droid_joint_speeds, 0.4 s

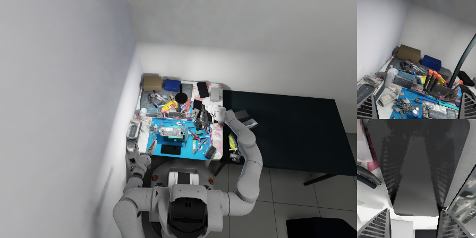R joints 1 -25 -104 -47 -74 20 18, 789 -195 24, 65 5 -75, -9 100 -2, 70. L joints 141 -16 -9 -168 -18 32 -11, 360 249 250, 94 -3 -35, 9 -94 32, 119. Camera -100 38 1399, 48 2 -87, 5 -100 1

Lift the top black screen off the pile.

[0.00, 0.01, 0.00, 0.01, 0.00, 0.00, -0.01, 0.40, 0.00, 0.00, 0.00, 0.00, 0.00, 0.00, 0.00, 0.01]
